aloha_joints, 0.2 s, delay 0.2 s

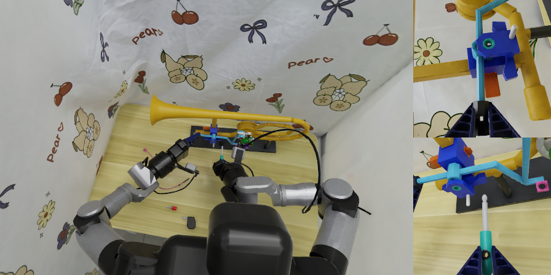R joints -70 -42 79 -120 -16 73 25, 426 8 181, 71 27 -65, 0 -93 -38, 12. L joints -33 49 -54 -75 -145 30 -13, 525 113 190, 70 -71 -5, 3 10 -99, 15. Camera 20 56 1292, 41 2 -91, 7 -100 1
[-0.579, 0.859, -0.941, -1.316, -2.531, 0.526, -0.222, 0.15, -1.223, -0.725, 1.375, -2.102, -0.282, 1.279, 0.430, 0.11]

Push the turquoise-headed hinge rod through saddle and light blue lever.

[-0.584, 0.843, -0.953, -1.279, -2.539, 0.549, -0.227, 0.00, -1.223, -0.725, 1.375, -2.102, -0.282, 1.279, 0.430, 0.00]
